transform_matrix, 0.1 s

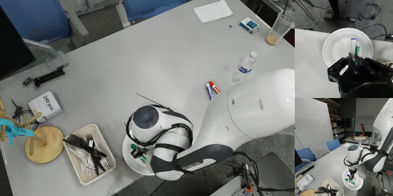R 467 161 52, -1 0 -100, -11 99 0, 18. Camera 277 276 934, 40 -24 -89, -53 -85 0
matrix: -0.993 -0.113 -0.015 0.467 -0.113 0.994 0.000 0.161 0.015 0.001 -1.000 0.052; gripper: 0.018

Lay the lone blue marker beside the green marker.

matrix: -0.990 -0.139 0.003 0.475 -0.139 0.990 0.004 0.158 -0.004 0.003 -1.000 0.055; gripper: 0.000
